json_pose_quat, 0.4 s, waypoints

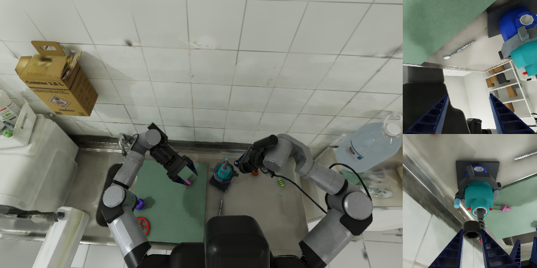R 415 -111 242, 20 28 -94, -85 52 -2, 26. L 365 101 182, -41 -61 -67, 69 -69 21, 59. Camera 58 50 1170, 48 0 -88, -2 -100 -1
{"right": {"position": [0.415, -0.111, 0.242], "rotation": [0.158, -0.482, 0.858, 0.077], "gripper": 0.026}, "left": {"position": [0.365, 0.101, 0.182], "rotation": [0.240, 0.861, 0.309, -0.327], "gripper": 0.059}}

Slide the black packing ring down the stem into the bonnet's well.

{"right": {"position": [0.421, -0.083, 0.265], "rotation": [0.159, -0.474, 0.862, 0.080], "gripper": 0.000}, "left": {"position": [0.348, 0.127, 0.185], "rotation": [0.213, 0.890, 0.256, -0.312]}}
